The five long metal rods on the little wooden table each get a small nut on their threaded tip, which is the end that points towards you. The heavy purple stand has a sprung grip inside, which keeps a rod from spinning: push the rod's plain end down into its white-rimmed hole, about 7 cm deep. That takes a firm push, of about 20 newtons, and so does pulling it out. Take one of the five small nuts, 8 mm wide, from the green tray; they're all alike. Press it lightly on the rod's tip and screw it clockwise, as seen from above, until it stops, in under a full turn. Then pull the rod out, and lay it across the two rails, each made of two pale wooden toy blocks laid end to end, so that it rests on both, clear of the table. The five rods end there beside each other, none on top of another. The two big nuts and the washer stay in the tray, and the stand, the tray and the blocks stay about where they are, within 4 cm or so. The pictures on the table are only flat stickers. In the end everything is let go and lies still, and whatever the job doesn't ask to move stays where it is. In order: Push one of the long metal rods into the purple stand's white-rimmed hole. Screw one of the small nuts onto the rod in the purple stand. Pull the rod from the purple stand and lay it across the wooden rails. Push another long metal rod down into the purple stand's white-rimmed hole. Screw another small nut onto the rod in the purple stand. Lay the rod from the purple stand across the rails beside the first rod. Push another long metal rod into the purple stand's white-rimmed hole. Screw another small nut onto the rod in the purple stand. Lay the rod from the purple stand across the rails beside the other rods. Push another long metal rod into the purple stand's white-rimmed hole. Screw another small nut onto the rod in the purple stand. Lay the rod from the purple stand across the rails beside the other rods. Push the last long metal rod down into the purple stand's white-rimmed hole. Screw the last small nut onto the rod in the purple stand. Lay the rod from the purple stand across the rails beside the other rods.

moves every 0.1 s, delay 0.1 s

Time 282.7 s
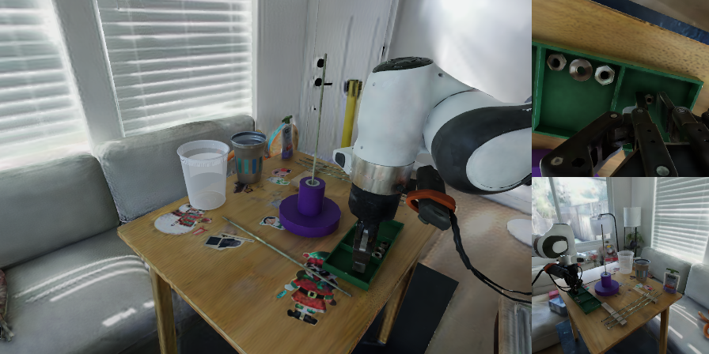C529 R545605354501600501461501408017e654495330

R502502499
hold
hold
hold
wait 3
R501500500499500501483
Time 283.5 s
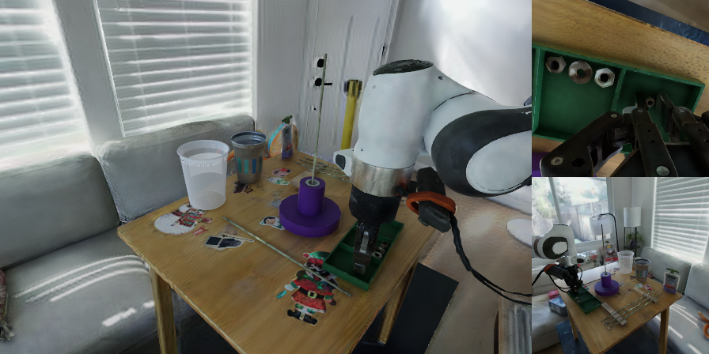C529 R546606354501600500461501408017e654495330

R501500500499500501483
R501500500500500501487
R501500500500500500493
R501500500500500500493
R501500500500500500493
